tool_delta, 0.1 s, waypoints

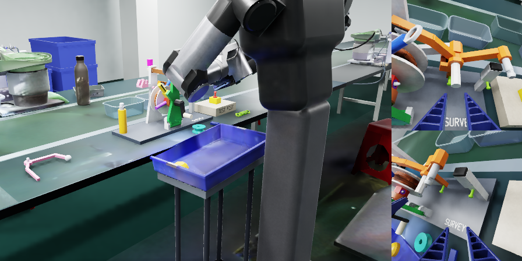R 86 339 1527, -87 49 -10, 21 53 82, 24. L -17 324 1429, -58 46 68, 64 -27 72, 24. Camera 473, 0 33 94, 100 -1 0

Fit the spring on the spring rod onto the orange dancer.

R508509472505486476499 L500500500499500501501
